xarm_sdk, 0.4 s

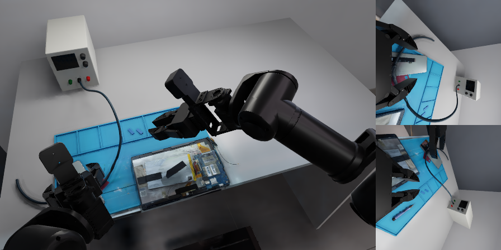R 636 23 93, 47 64 -61, 81 -59 2, 24. L 579 259 44, 75 29 -60, 36 -93 0, 86. Camera 153 81 659, 63 -19 -76, -29 -96 0
right.set_servo_cartesian([635.9, 23.1, 92.9, 178.5, -52.4, 55.2])
right.set_gripper_position(220)
left.set_servo_cartesian([579.5, 259.2, 43.7, 179.5, -53.4, 21.5])
left.set_gripper_position(771)

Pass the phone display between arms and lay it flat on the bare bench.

right.set_servo_cartesian([585.5, -11.4, 125.5, 176.5, -47.0, 81.8])
right.set_gripper_position(225)
left.set_servo_cartesian([586.6, 259.5, 30.2, 180.3, -49.7, 21.7])
left.set_gripper_position(775)
